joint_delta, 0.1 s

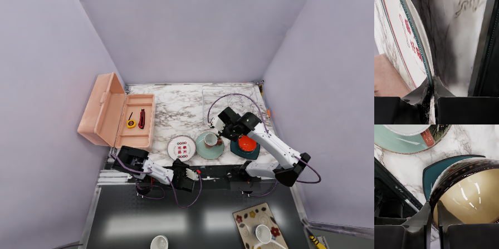R joints 41 69 74 -80 6 -23, 167 -198 200, 24 10 -96, 88 -45 18, 7. L joints -107 89 32 -28 -56 -5, 89 94 32, 79 -27 -56, -58 0 -82, 5. Camera -167 41 950, 49 0 -87, -1 -100 0

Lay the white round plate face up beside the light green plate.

R500500500500500500493 L503537483436472486495
